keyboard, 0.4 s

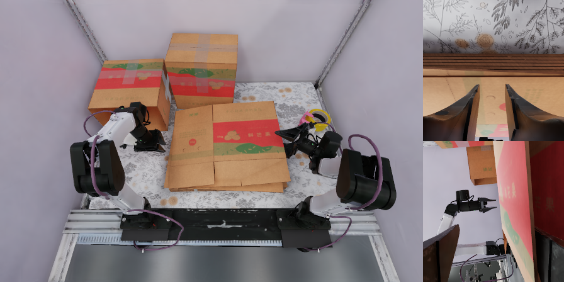R 257 718 411, -74 15 66, 11 99 -10, 87. L -235 767 401, 12 99 0, -2 0 100, 30. Camera 855, -2 87 49, 100 2 0

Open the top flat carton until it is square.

L> d1 f12 s2 k1
